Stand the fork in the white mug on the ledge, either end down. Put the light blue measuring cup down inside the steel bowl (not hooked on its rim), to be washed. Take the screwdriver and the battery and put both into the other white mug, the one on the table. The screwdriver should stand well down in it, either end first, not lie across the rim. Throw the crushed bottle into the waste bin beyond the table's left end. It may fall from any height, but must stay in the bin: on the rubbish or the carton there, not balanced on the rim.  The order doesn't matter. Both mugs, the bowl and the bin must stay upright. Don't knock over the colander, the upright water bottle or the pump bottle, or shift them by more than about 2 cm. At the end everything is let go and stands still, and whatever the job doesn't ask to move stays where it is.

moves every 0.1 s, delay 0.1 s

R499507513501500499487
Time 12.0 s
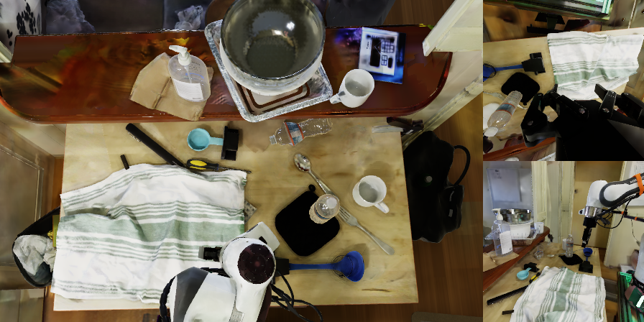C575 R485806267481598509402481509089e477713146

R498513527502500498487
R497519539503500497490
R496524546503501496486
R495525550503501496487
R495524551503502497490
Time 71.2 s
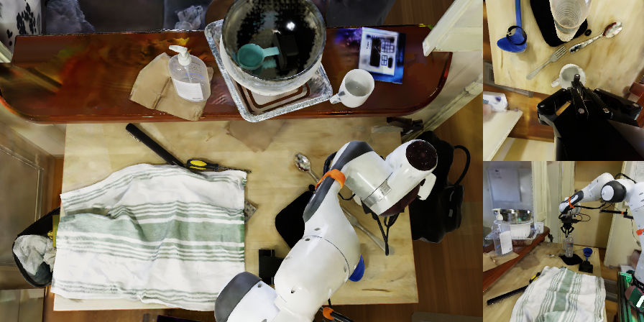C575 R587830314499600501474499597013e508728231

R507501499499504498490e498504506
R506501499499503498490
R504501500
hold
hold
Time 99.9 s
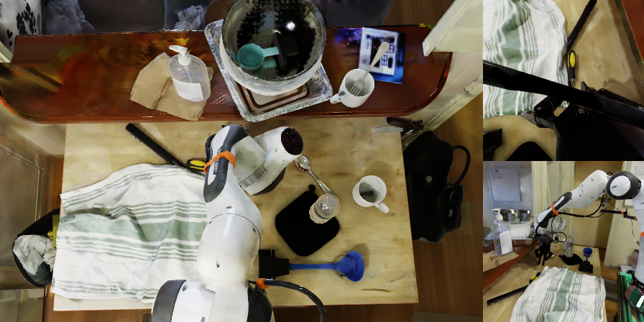C575 R482847335452587506515501599030e482724235

R496498499
R497499498
R498500498
R499500499
hold
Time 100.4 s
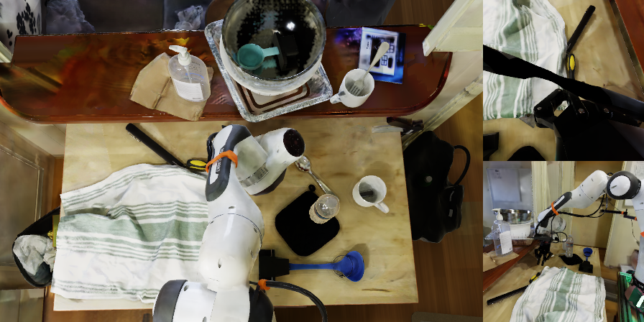C575 R481846335449586507515500599030e483724235

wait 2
R492513499
R484525500
R481533501
R482536503
R486533505501501497500
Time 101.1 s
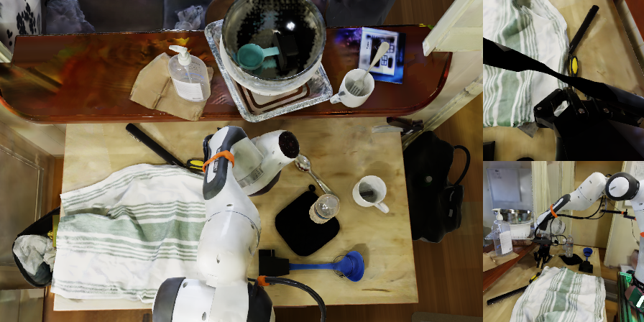C575 R476852334447585506514502599030e482726237

R488529506501501497500
R492521506501501497500
R495515506502501497500
R498509506502501497500
R500505506502501498500
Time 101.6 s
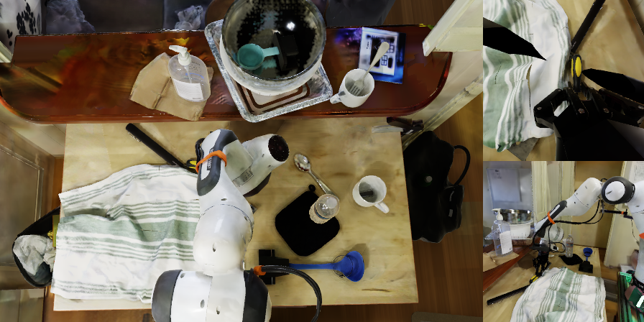C575 R471860335448585506515502599030e481729241

R501503505
R501503505
R502503504501500498470
R502503504501500497470
R501503504501500498474
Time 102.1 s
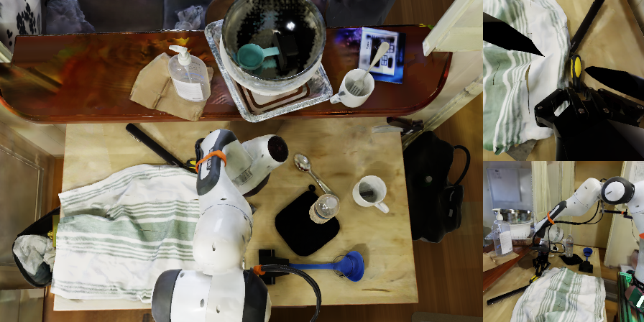C575 R471860335448585506515502599024e481729241

R501503503501500498478
R501503502500500498478
R501503501500500499478
R502503500
R502503499
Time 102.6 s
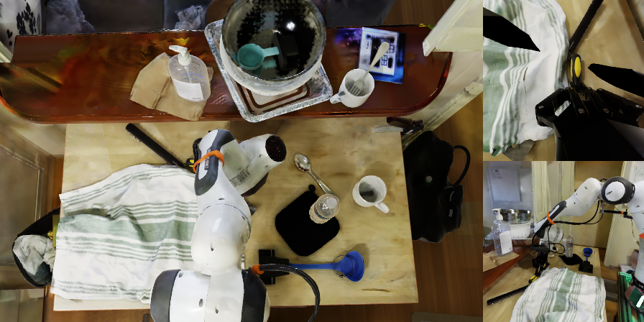C575 R471860336449586508515500599022e480729241

R502503499
R502503499
R504488499
R507474499
R515457497
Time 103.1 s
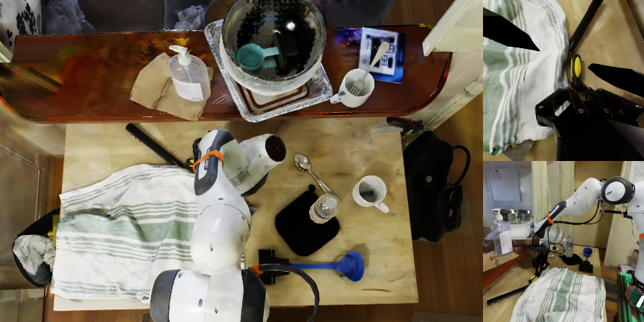C575 R472860336449586508515500599022e480729241

R521440495
R516445492
R508456490
R501471489497501502490
R497482487497500501490
